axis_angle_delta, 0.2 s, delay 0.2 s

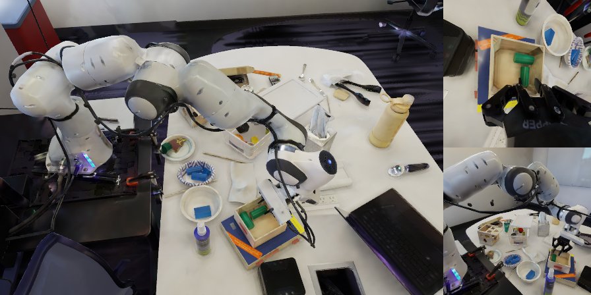R 576 -249 107, -38 16 -91, -38 88 30, 38. Camera 353 -753 1087, 9 62 -78, 99 -14 0

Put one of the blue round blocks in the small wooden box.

position: 1.9 -0.7 8.3; rotation: -0.51 -0.83 0.23 0.1; gripper: 5.6
